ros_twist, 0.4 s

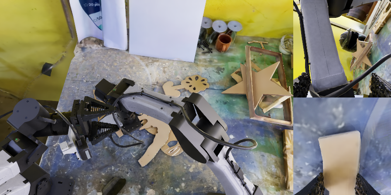R 236 64 15, 0 0 -100, 83 55 0, 36. L 151 75 278, 18 -98 3, -31 -8 -95, 70. Camera -79 -32 834, 47 4 -88, 9 -100 0

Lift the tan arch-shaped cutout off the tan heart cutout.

right_twist: {linear: {x: 0.020, y: 0.020, z: 0.116}, angular: {x: 0.52, y: -0.10, z: -0.07}}
right_gripper: {position: 0.000}
left_twist: {linear: {x: 0.000, y: 0.001, z: 0.002}, angular: {x: 0.00, y: 0.00, z: 0.00}}
left_gripper: {position: 0.070}
